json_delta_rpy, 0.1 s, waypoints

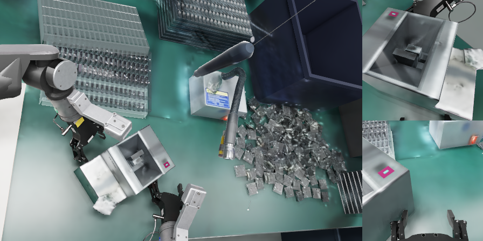R 389 -221 53, 81 15 -56, 19 -98 1, 69. L 382 8 49, -8 -61 -79, -99 15 -1, 70. Camera 123 88 860, 48 -28 -83, 35 -81 47

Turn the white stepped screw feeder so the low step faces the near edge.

{"right": {"position": {"x": 22.8, "y": 11.6, "z": 4.3}, "rotation": {"roll": 0.5, "pitch": -1.0, "yaw": 3.5}, "grip": 1.00}, "left": {"position": {"x": -7.3, "y": -1.3, "z": 7.4}, "rotation": {"roll": -0.5, "pitch": 0.5, "yaw": 2.0}}}
